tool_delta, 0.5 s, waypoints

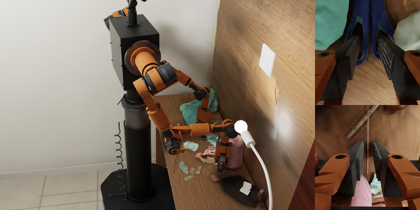R 357 1344 1320, -1 100 0, -99 -1 17, 13. L 287 1343 1645, -1 100 0, 74 1 -67, 26. Base. Camera 1359, 0 56 83, 100 0 0

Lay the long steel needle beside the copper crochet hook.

R500498498500500500487 L501500501499500500474 B500500501
